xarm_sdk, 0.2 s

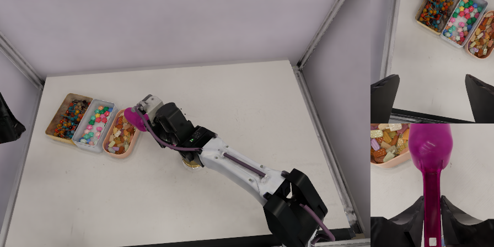R 408 59 126, 57 55 -61, 70 -72 0, 21. L 330 394 357, 69 12 -72, 18 -98 0, 90. Camera 71 -19 826, 46 -2 -89, -8 -100 -2
right.set_servo_cartesian([407.7, 59.4, 126.3, -179.7, -52.5, 43.9])
right.set_gripper_position(203)
left.set_servo_cartesian([330.4, 394.0, 357.5, 180.0, -44.1, 10.3])
left.set_gripper_position(850)

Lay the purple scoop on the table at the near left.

right.set_servo_cartesian([359.3, 129.5, 143.2, -180.3, -53.7, 52.8])
right.set_gripper_position(0)
